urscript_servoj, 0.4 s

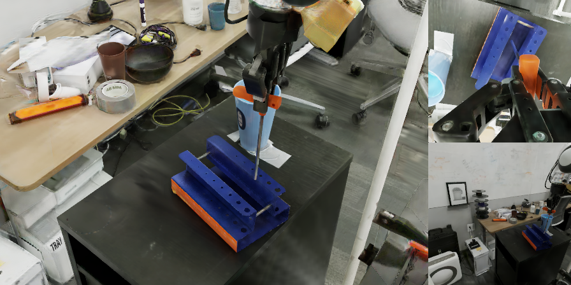R joints -9 -14 7 -149 7 136 -17, 425 -3 248, 1 6 -100, -17 98 5, 19. Camera 87 566 735, 46 -60 -65, -80 -60 0
servoj([-0.1514, -0.2512, 0.1214, -2.6015, 0.1136, 2.3721, -0.2955])
rq_move(201)

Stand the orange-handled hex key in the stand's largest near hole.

servoj([-0.1241, -0.2791, 0.0948, -2.6119, 0.1941, 2.3536, -0.3665])
rq_move(254)
